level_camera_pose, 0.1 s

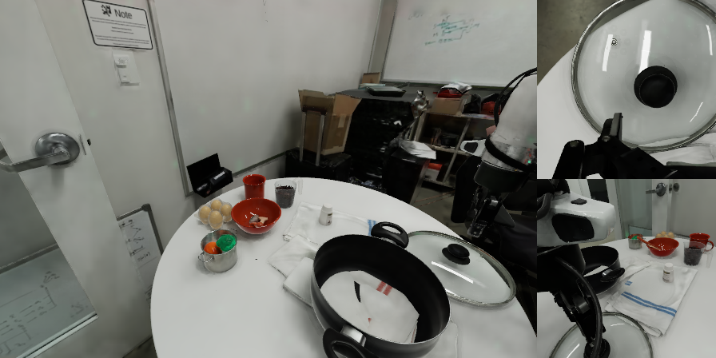R 495 348 434, 0 100 0, -62 0 -79, 84. Camera 480, 0 46 89, 100 -1 0
R624587359500600500438500421084

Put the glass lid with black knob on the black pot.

R624593359500600500438500421083
